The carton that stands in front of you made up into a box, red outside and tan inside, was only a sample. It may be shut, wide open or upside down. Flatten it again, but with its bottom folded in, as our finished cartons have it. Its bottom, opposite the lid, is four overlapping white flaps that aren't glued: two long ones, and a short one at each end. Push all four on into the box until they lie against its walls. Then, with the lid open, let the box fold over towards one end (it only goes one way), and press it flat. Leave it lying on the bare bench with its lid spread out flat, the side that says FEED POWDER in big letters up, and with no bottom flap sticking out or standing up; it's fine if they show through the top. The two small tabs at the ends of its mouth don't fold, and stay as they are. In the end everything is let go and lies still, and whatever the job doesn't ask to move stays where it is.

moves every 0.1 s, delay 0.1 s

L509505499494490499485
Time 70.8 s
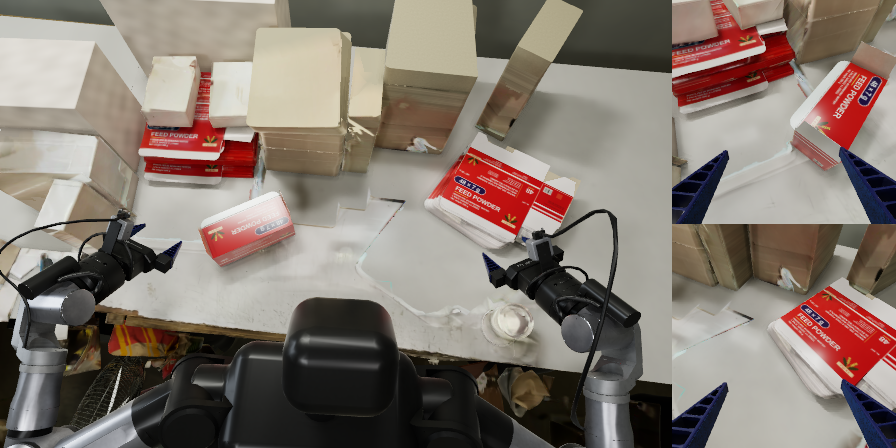C570 R600736326471557577593498537104e612707210 L399741335537559572590497457104e376702222

L517511499488481499485
L527513496483483498478
L527514496479484496485
L523513497477482499480
L519511497477481502486
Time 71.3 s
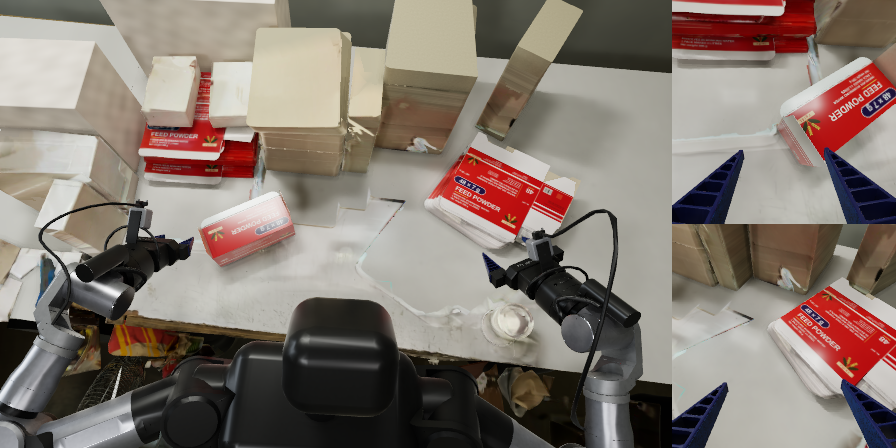C570 R600736326471557577593498537104e612707210 L408746334518577561598485491073e374687232

L518509498482479506482
L515509499485476509488
L517510498492476512482
L516508500499475514487
L512505498500487509493
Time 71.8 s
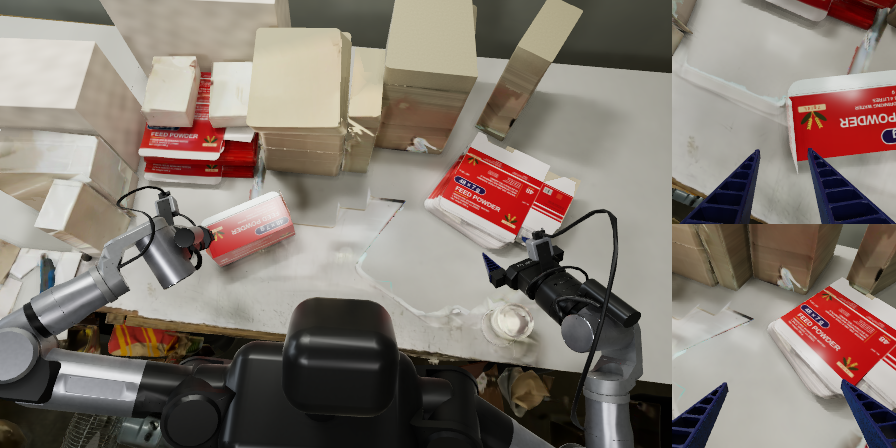C570 R600736326471557577593498537104e612707210 L416752333483590540592500539043e378673264

L505501500500498503500
hold
hold
hold
L498513506498500500492
L495527510496499500492
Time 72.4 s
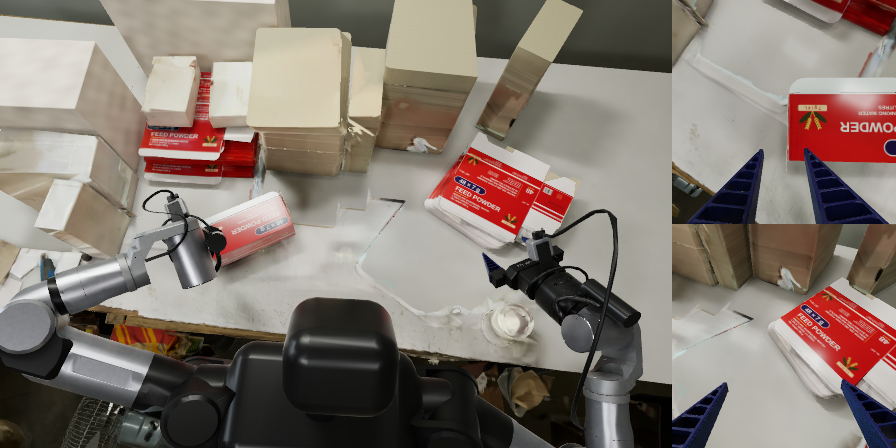C570 R600736326471557577593498537104e612707210 L418753333476589538589505545038e383670274

L492534510498499500487
L492534511502500501491
L495521504505501501472
L498508498508502501476
L500502497505501501490
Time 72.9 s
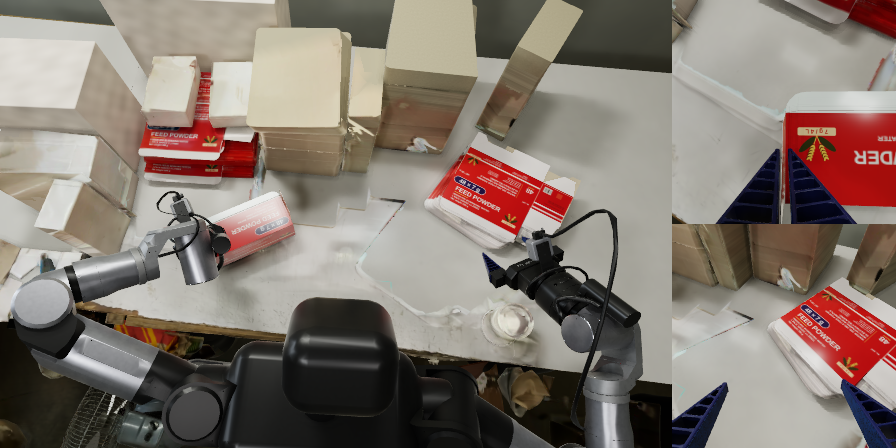C570 R600736326471557577593498537104e612707210 L416765340475587543589503545006e385672279

L500504494
L500504495
L500503496
L500503496
L500503496
L500503496
L500503496
L501485492495498492498
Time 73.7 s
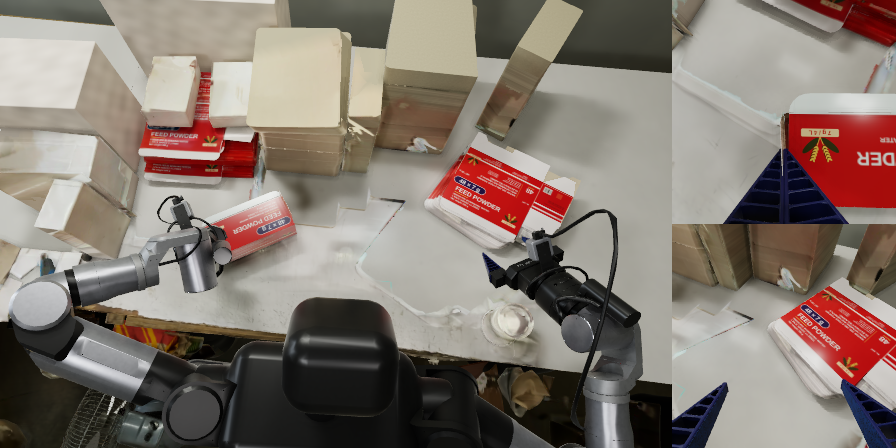C570 R600736326471557577593498537104e612707210 L416765340475585546590502544003e383672276

L503467487492495485498
R475504503502492503483 L511467496491491481498
R450509505504484505483 L521481497488491480498
R439511506505481506473 L526493498486490480498
R439510506505481507481 L529500498484490480498
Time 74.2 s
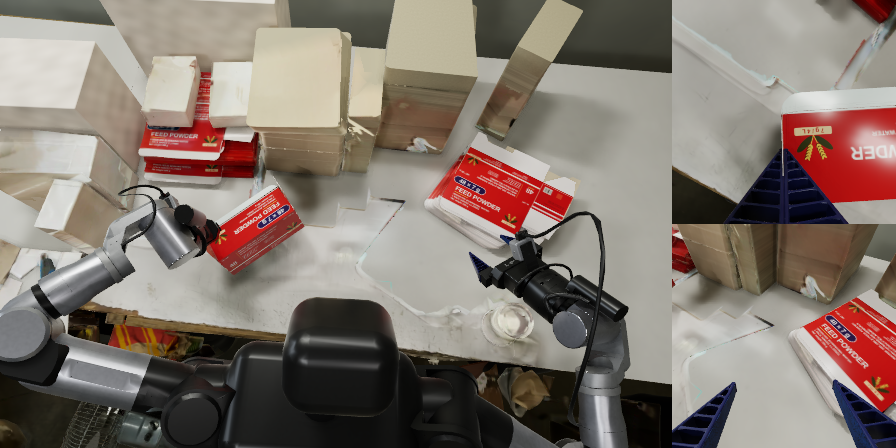C570 R584739328454551573585500553080e613711214 L424755333501598522581486557002e381671272

R440510506505481507473 L529503497483491480498
R440511506505481507481 L528504496483491480498
R440511506504481507473 L527505496483490480498
R441510505504481506481 L527506496483490481498
R441510506505481506473 L527506496483490481498
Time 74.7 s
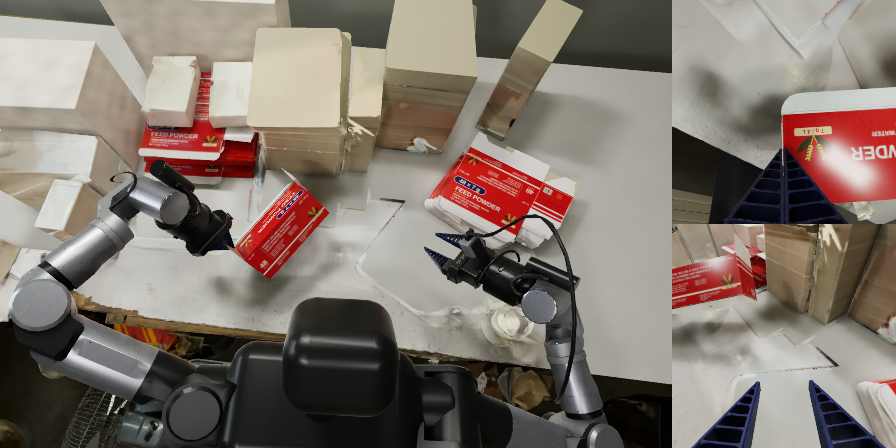C570 R555744331428539558563502577041e614719226 L439756330533594495566481573002e385673280

R441510506505481507481e485539543 L528506495483491480498
R441510506504483507479e477544544 L528506495483491480498
R441509508505484507487 L528506495482491481498
R450508508504489506487 L528506495482491481498
R459507509502494506494 L528506496482491481498
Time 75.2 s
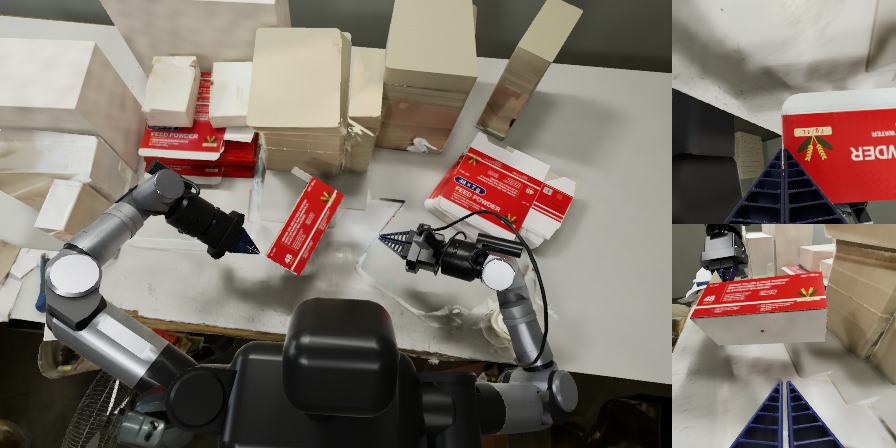C570 R523750336409525534535500593000e605738248 L457758326569567474545488589002e389683290

R463506510502497506500e469530518 L528506495482491480498
R464507512502499506500e465532514 L529505495483491480498e501540507
R479502507501500504500 L515505496490494489498e499527501
R494500502 L504502499497498497498
hold
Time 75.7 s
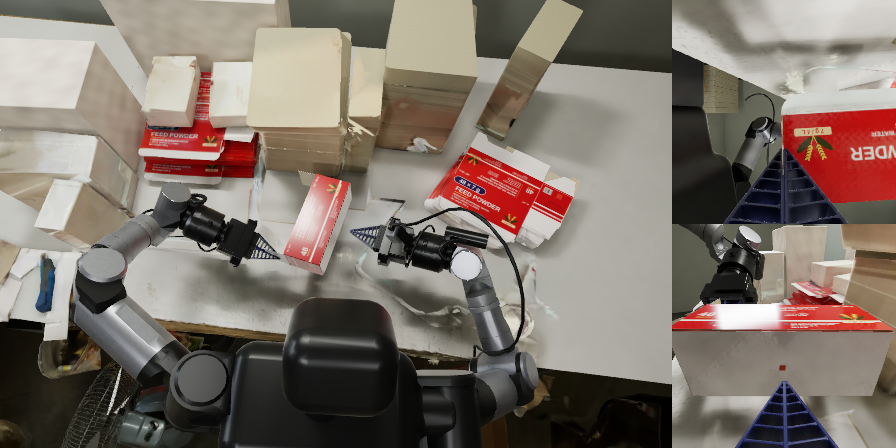C570 R510752340407517533533500594000e594748255 L468760324585542470533500594002e391696295

hold
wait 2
R486504505500500501500
R472508509499500503500
R465510509499499504500
R466510509499500504500e470516511
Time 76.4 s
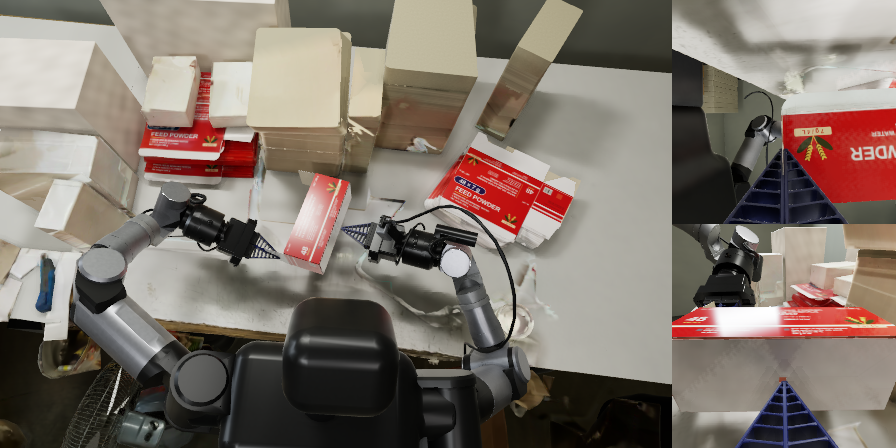C570 R503754343407515533533501594000e591750257 L467760324585542470533500594002e391696295

R472498506500500504500e474514507
R477485502500500505500
R483478500501500505500
R485476497502499505500
R491485498501500503500
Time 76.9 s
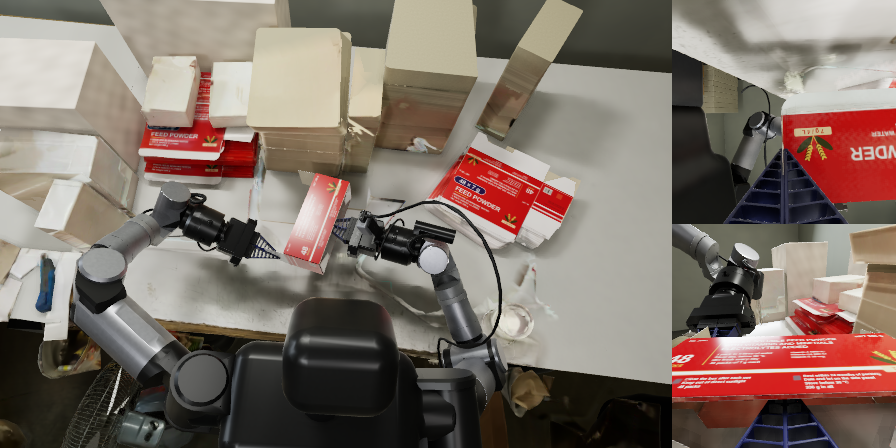C570 R491749345406507533533503594000e582754261 L468760324585542470533500594002e391696295

R496495499
R508514500499500497500
R518529501498499494500
R515536505497500493500e498502498
R506534507497500494500e492504501
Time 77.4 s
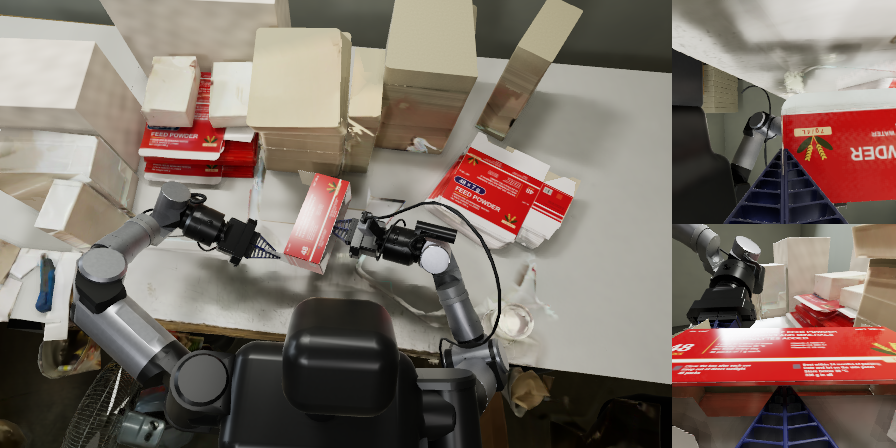C570 R494756346406513533533502594000e582754262 L468760324585542470533500594002e391696295

R498531507497500494500
R496531508498500494500
R495518504499500497500
R498507501
R518493500501503502500
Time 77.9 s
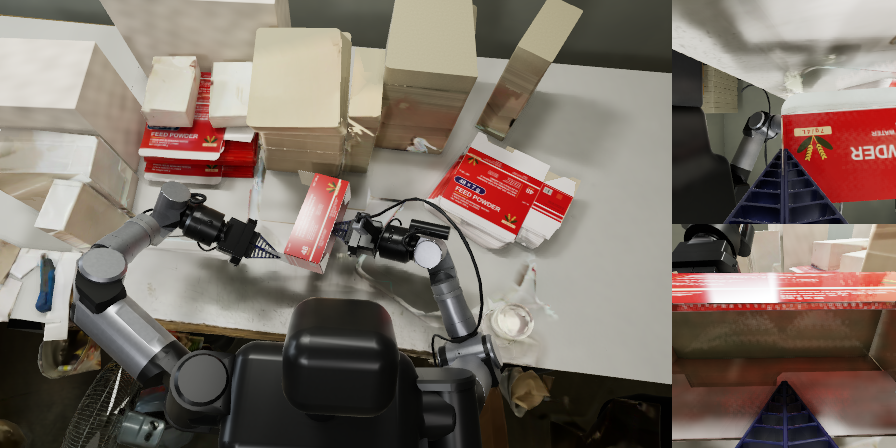C570 R493766348408520532533502594000e580755262 L467760324585543470533500594002e391696295

R537483501502507505500
R544482510503511505500
R539484517503513504500
R522492529503516502500e492507492
R506499538502518500500e483509500
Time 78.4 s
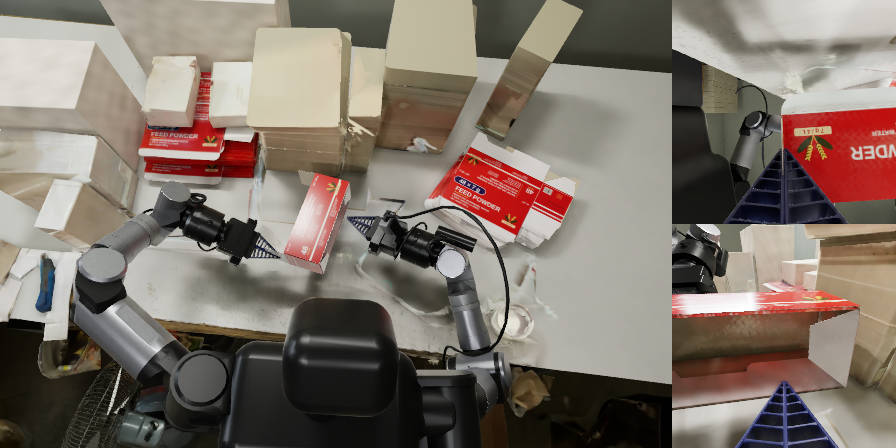C570 R510760354414513549549500587000e583755255 L468760324585542470533500594002e391696295

R486500531502515500500
R474501523502512500500
R475500520501507500500
R483498521501503500500e491498518
R494499514e499496513
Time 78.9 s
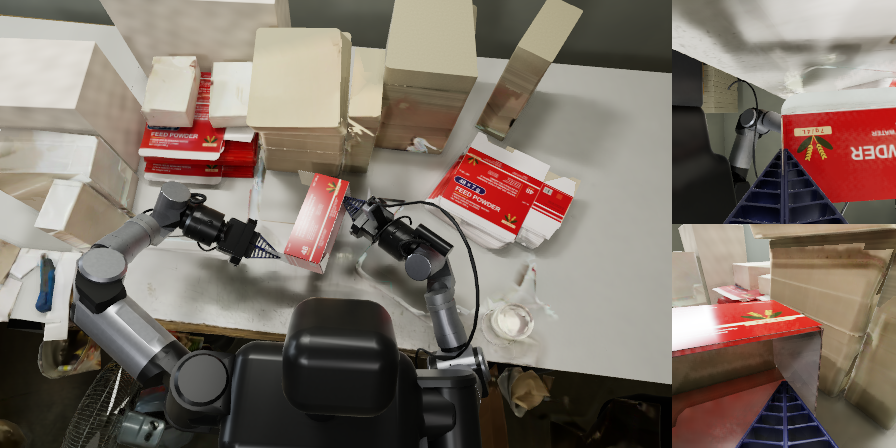C570 R504760369427512567568497574000e574759257 L468760324585542470533500594002e391696295

R498502504
R501502480498492500500
R502501460497483501500
R504501453497481499514
R505500453496483497508
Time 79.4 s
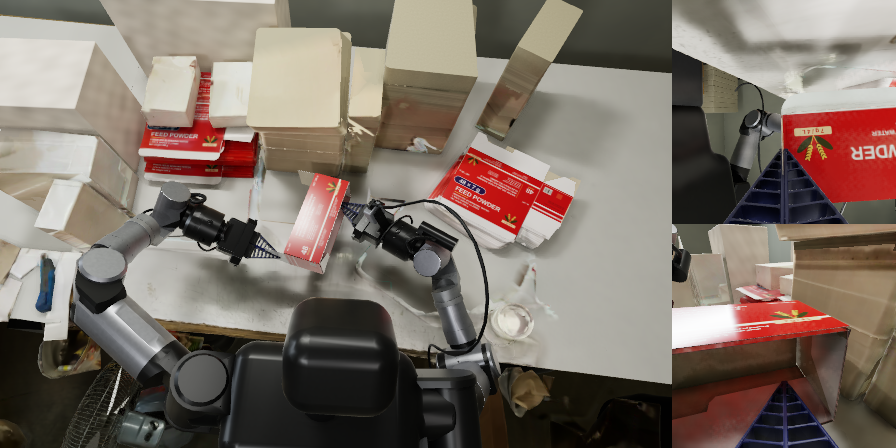C570 R503759360417513555555499583002e580756259 L468760324586542470533500594002e391696295

R505499450494487491521
R506499449493491485516
R500498447494492484526
R496498446495493485518
R490498447496494489520
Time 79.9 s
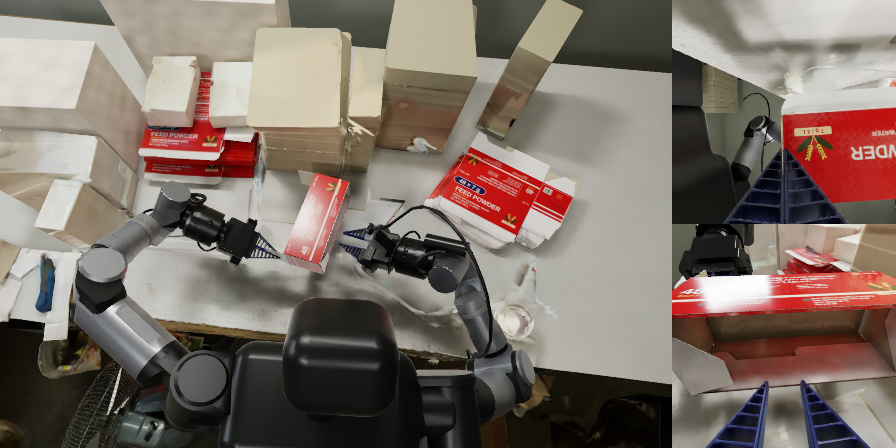C570 R504759332414539534538502593039e594748255 L468760324585542470533500594002e391696295

R485497448497495492512
R478499460498496494508
R473499472499497496500
R471499490499498499492
R471500502500499500491
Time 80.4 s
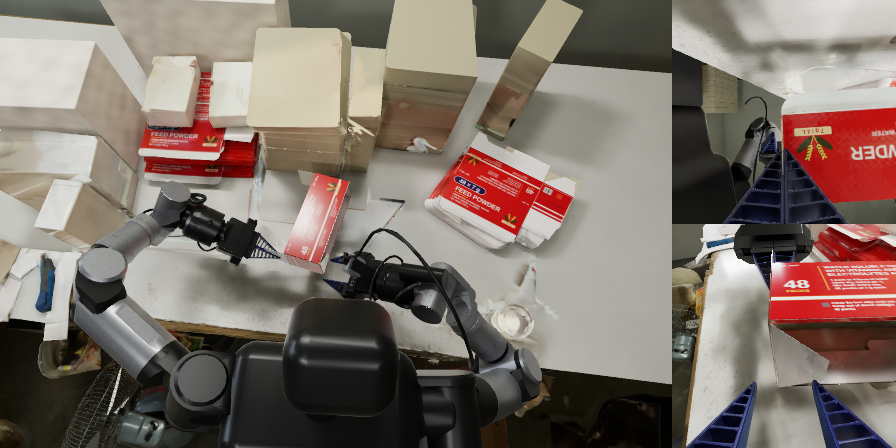C570 R494759316417548529534502594050e595747255 L468760324585542470533500594002e391696295

R475501507500500500474
R477501505499499500478
R488501503499499500466
R496501500500499500476
R500501499500500500490
